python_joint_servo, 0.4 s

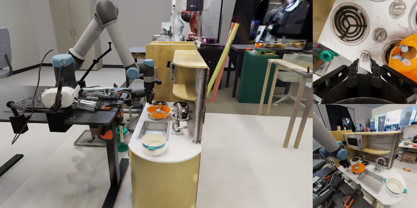R joints -171 -50 118 -158 -90 -25, 493 218 69, 0 0 -100, 56 -83 0, 30. Camera 719 -1146 601, -12 92 -37, 99 13 0
arm.servo_j([-2.977, -0.868, 2.052, -2.756, -1.568, -0.430])
arm.gripper.move(0.030)

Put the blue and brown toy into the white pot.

arm.servo_j([-2.982, -0.880, 2.054, -2.744, -1.568, -0.449])
